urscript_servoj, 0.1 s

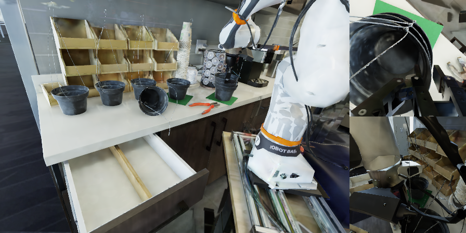R joints -7 -1 -69 -139 -11 150 -63, 121 -521 144, -5 -21 -98, 7 97 -21, 23. Camera 282 511 396, 11 -88 -47, -98 -17 9
servoj([-0.1145, -0.0194, -1.2069, -2.4231, -0.1909, 2.6139, -1.1009])
rq_move(188)

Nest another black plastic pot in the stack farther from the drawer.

servoj([-0.1139, -0.0194, -1.2077, -2.4231, -0.1938, 2.6139, -1.1009])
rq_move(138)
